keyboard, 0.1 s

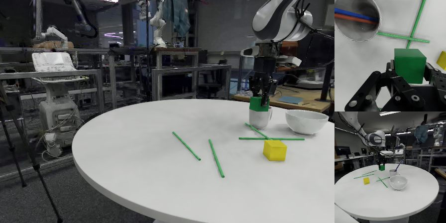R 354 177 786, -3 100 -1, 22 0 -98, 51. Camera 319, 0 26 96, 100 0 0

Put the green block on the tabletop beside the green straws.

> a14 f5 s1 q2 x41
